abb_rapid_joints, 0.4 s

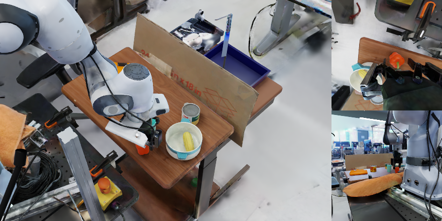R joints -8 23 -9 -139 8 162 -45, 453 -154 47, -1 -1 -100, -34 94 0, 78. Camera 17 -771 1175, 41 46 -78, 75 -66 0
MoveAbsJ [-8.0,23.4,-9.1,-139.3,8.5,162.4,-44.7], vmax, fine, tool0;
g_MoveTo 77.6;

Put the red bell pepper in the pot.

MoveAbsJ [-10.1,23.2,-7.3,-139.7,8.7,163.3,-46.0], vmax, fine, tool0;
g_MoveTo 37.8;
